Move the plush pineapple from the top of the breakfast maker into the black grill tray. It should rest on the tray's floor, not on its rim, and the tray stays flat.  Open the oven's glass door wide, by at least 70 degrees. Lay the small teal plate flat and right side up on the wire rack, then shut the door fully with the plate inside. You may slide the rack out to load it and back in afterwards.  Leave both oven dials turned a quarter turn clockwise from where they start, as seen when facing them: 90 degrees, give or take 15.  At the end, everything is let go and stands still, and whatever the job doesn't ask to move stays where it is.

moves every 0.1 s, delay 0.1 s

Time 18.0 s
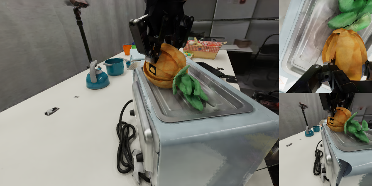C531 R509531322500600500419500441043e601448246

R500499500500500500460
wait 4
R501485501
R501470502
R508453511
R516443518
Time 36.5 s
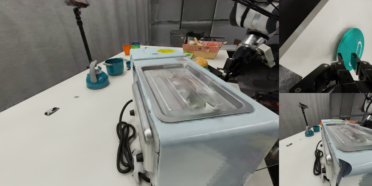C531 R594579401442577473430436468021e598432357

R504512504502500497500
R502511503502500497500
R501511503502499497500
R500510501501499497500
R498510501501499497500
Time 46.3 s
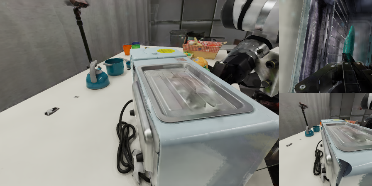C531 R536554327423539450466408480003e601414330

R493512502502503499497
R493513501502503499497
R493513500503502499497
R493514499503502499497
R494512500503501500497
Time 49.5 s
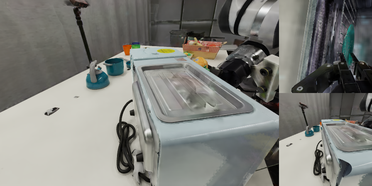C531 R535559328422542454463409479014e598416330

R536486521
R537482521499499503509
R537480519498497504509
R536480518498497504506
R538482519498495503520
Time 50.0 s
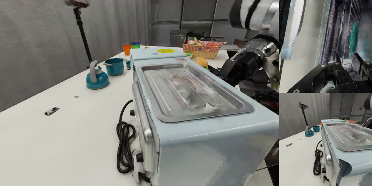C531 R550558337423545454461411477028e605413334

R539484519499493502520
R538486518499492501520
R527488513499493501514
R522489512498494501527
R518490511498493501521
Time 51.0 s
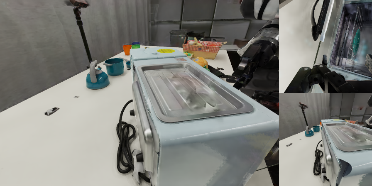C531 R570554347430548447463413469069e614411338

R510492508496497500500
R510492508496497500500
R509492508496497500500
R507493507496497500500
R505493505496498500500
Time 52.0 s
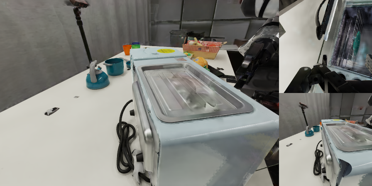C531 R573553349433549445464413468069e615411338

R502497503
R501499501
R501502500
R501503499
R501503499
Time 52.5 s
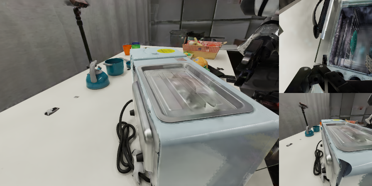C531 R574551350432547443464412470069e616411339

R500503499
R500502499
hold
hold
hold
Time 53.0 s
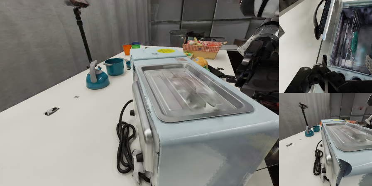C531 R574552350433547443463412471069e614412340

hold
R498515499501500501511
R498530499501500501511
R497538499501500501508
R491543494501500501504
R484543490
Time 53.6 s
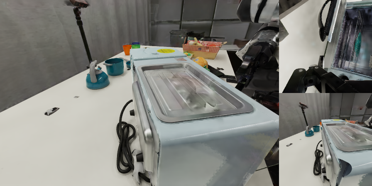C531 R573557349433547442464412470080e609415342

R474531483
R467519478
R473497484
R481480492
R486466500501505502500
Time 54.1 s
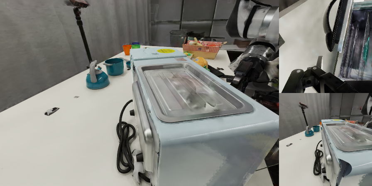C531 R565566341435545440465411470084e599421345

R488456504499508504500
R486449503497510506500
R482444501496511508500
R475442499495511510500
R470442498494511511500
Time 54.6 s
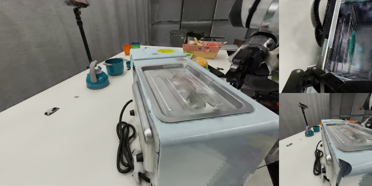C531 R560554342429540442468409475084e606415340

R464447497493512512500
R459452497492513512500
R458461496493511511500
R461469495494509509500
R468477495496507506500
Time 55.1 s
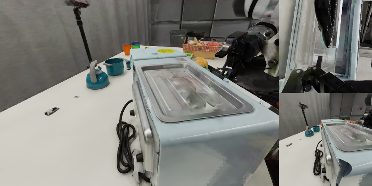C531 R548540342419526447478403485084e612411336

R473483496497506504500
R476486497498504502500
R478488497499504502500
R482489498499503501500
R484491499499503501500
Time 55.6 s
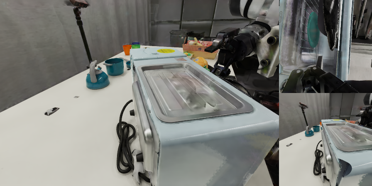C531 R540537340417521449482402488084e611410334

R485492500499503500500
R485493501499503500500
R485494501500503500500
R485495501500503499500
R488496501500504499500
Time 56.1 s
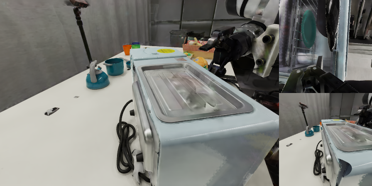C531 R536535339417520448483402489084e610411333

R491497502500504499500
R493498502500504499500
R493498502500504499500
R493498502500504499500
R493498502500504499500
R493498502501503499500
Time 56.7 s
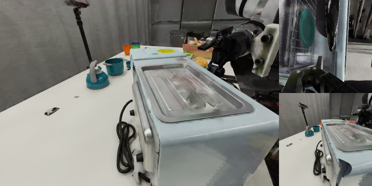C531 R535535339416520449483402490084e610411333

R494497500
R494496500
R494495500
R494495500
R494495500
R494495500
R508496504500502500488
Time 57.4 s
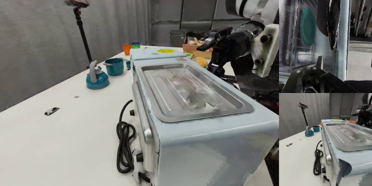C531 R535536339416521450482402490084e610410333

R523496509499502499488
R529495511498502500491
R530495512491503497494
R530496512484505495494
R526499510479506493490
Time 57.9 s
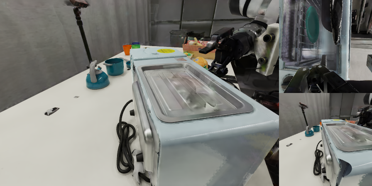C531 R539536344415522452478403494069e611410334

R522502508476506491500
R518505507476506491493
R516507506476506491500
R514508507475506491494
R512509509475506490500
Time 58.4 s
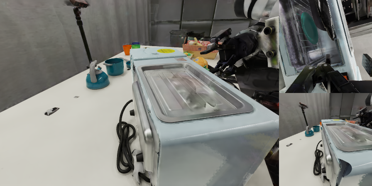C531 R544537347413519455468408522058e611411337

R511509511475506490495
R510509513475507490500
R509509513474507490495
R509509514474508490500
R509509514474508490494
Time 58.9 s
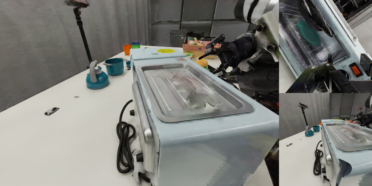C531 R545540350412519457459424551051e609414340

R509509515475509491500
R508508515475509491493
R508509515475509490500
R508509515475509490494
R508508515475509490500
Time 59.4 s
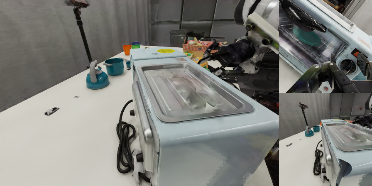C531 R546543354410519460456449574043e607416343

R508508515474509490494
R508509515474509490500
R508509514475509490494
R507510514475509490500
R498511509478508492500
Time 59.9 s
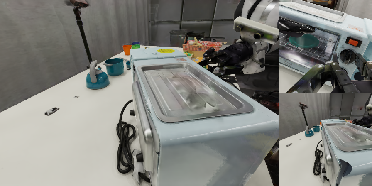C531 R547545358409521463459479589034e606418344

R492511505483507493500
R490511501488505495500
R489510497492502497500
R490510496495501498500
R491510497497501498500
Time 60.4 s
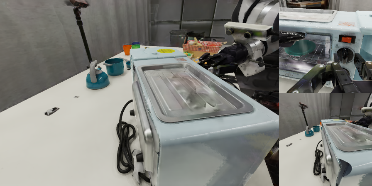C531 R543547359408520466465497594033e603419345

R493510498498501498500
R494509498
R495509498
R495509498
R497509499
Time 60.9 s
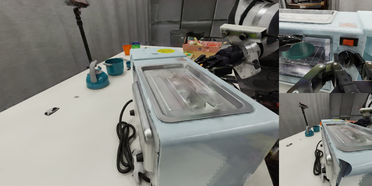C531 R539547358408519466465498594033e601420344

R499509500
R501509501
R503508501
R503508501
R503508501
R503508501
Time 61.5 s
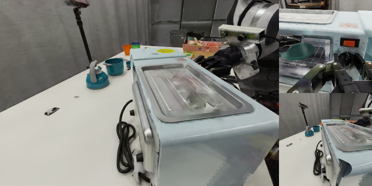C531 R538548357408519466466498594033e601420344

R502507501
R502504501
R501502500
hold
hold
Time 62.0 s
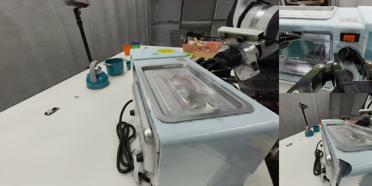C531 R539550358408521467466500594033e600421345

hold
hold
R500499500500500500467
R500499500500500500467
R500499500500500500470
R500499500500500500479
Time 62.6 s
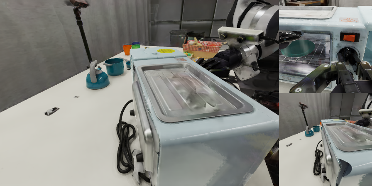C531 R539550358408521467466500594017e600421345

R501499497500499500486
R501499497500499500486
R501499497500499500486
R501499497
R501499497
R501499497
R501499497
R501499497478504493490
R501499497457509485490
R501499497442512480490
R501499497454509484490
